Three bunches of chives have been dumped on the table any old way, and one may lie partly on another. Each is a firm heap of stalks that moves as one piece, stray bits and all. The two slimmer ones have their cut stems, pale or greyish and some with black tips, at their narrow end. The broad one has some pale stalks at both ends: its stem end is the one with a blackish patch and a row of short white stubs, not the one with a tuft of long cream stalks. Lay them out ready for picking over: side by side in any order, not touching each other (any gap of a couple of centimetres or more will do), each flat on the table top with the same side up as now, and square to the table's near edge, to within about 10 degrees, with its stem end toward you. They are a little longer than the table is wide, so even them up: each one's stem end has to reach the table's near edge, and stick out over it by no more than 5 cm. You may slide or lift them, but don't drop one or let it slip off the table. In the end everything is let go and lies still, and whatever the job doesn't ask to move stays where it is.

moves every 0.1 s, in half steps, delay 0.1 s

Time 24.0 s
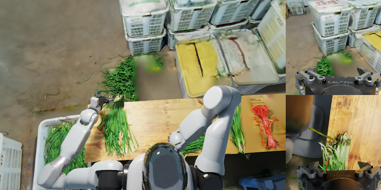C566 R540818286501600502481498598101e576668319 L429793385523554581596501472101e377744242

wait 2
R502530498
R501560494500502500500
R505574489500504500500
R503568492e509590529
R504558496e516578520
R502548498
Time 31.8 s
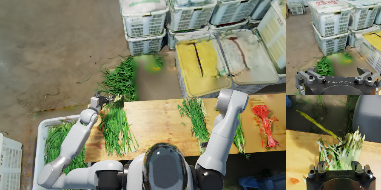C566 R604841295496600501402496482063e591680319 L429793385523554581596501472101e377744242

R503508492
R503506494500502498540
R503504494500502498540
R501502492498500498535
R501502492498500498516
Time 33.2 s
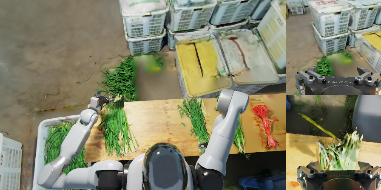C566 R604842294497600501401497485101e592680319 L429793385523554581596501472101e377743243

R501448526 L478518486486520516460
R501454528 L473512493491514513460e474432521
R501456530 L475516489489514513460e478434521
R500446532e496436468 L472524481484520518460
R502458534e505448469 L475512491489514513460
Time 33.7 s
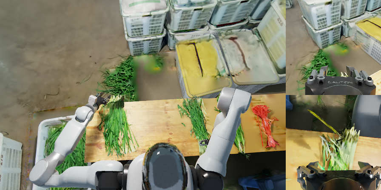C566 R605832298497600499401497485101e588670316 L426797382529563572590507457041e373732246

R500460538 L475516491489514511467
R501454542 L476522485486522516480e494474521
R503462542 L473512493489514513494e494472517
R505464544e506460469 L473516489489512513500
R501454544e510454461 L474524481486520516500
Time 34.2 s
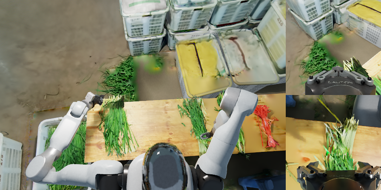C566 R605822307497600500401497485101e586658310 L420800379531573561581513443000e371726251

R500464548 L477514491489514511500
R499484524 L477514491489514511500
R500498504 L476522483484522516500
Re519496488 L466524484482524518500
Re522496485 L466524486482524518500e504500534
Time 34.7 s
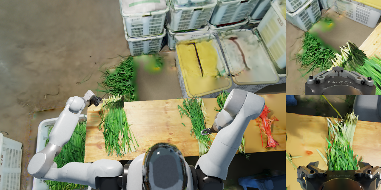C566 R605817312497600500401497485101e587653305 L414804375529584545567515428000e372727256

R499498506 L468524484482524518500e504498536
R499498506 L468522484484524520500
L470524481484524518500
L470524481482524518500
L468524484482524520500
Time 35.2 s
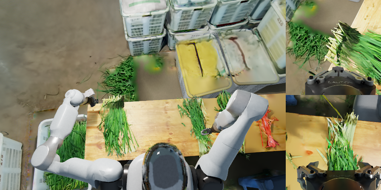C566 R605817313497600500401497485101e590652304 L406810370522594525546513412000e374728264

Re515498490 L470522483482524518500
Re515498490 L472520485484522516500
L477518489487518514500
L483514488489516511500
L489508493493510507500
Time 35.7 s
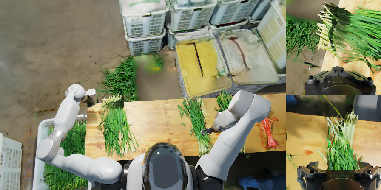C566 R605817313497600501401497485101e591652303 L399814366511599509527506404000e376729272

L492506497495506507500e500484514
L489508493495508507500e500480514
L487510491495510507500
L483510490493510507500
L487508493493510507500
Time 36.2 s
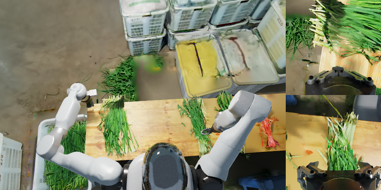C566 R605817313497600501401497485101e591652302 L396816365505600503518502402000e377727276

L494506497495506507500
L496504498e501488508
Le498486504
hold
L496500498
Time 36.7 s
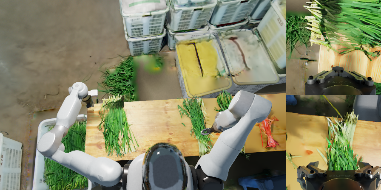C566 R605817313497600501401497485101e591652302 L395817364502600500514500401000e378726278

hold
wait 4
L502530502
L504560502
L509576495
L508570497
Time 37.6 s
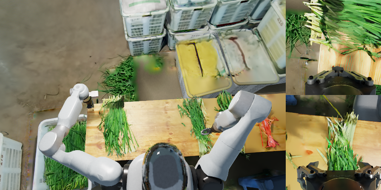C566 R605817313497600501401497485101e591652302 L395824365501600501515500401000e379728279

L504560500
L502552496
L502542496e505504509
L504532498e505500509
L502526500
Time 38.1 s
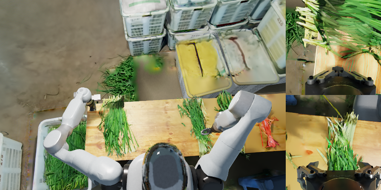C566 R605817313497600501401497485101e591652302 L395837364501600500515500401000e381732281

L504520502
L504516498
L504514498
L506514497
L506514497
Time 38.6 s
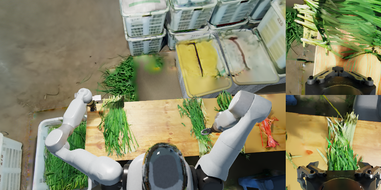C566 R605817313497600501401497485101e591652302 L395840365501600500515500401000e382733282

L506512497
L504512498
L504512498
L504512498
L506510499
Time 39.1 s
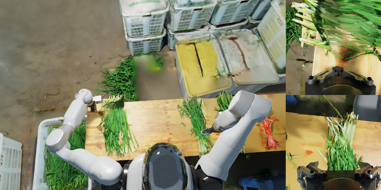C566 R605817313497600501401497485101e591652302 L395842365501600500515500401000e382734283

L506508497
L506504497
L504504498
L504504498
L504504498
L504502498
L504502498
L504504498
L504504498
L504502498
L504502498
L504504498
L504504498
L508498499
L512492499
L524494501
L531496505
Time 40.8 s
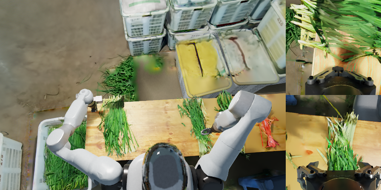C566 R605817313497600501401497485101e591652302 L396843364501600500515500401000e383734283

L533496506500502498500
L529496507500504500500
L521496510500504500500
L521498510500506500500
L534496516502512500500
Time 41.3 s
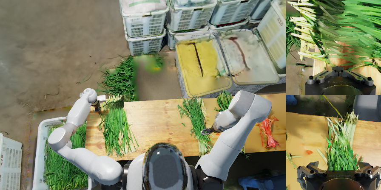C566 R605817313497600501401497485101e591652302 L403843366502600500513499401000e384735285

L551496522502516500500
L567496526500520498500
L571496522500520498500
L564498517500520498500
L564498515500520498500
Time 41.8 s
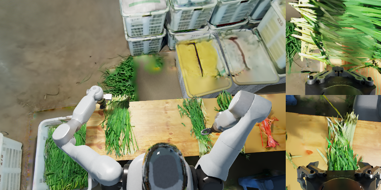C566 R605817313497600501401497485101e591652302 L413842371501600500500500400000e388737291

L572498514500520498500
L574498510500520498500
L573500508500520498500e522494532
L575500505498520498500e524492533
L577500501498522498500
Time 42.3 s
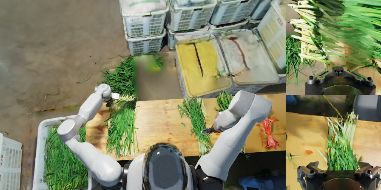C566 R605817313497600501401497485101e591652302 L427842374501600500485500401000e393737297

L576500499498522498500
L574502495498522498500
L578502495500522496500
L578502493500522496500
L577502491498522498500
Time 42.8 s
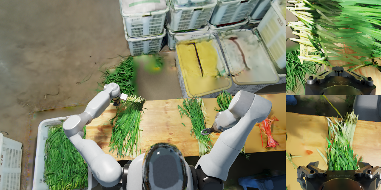C566 R605817313497600501401497485101e591652302 L441842376501600500469500405000e398737303

L557502489498514498500e519492522
L553502488498514496500e514490518
L545502487498514498500
L551502486498516498500
L539502487498512498500
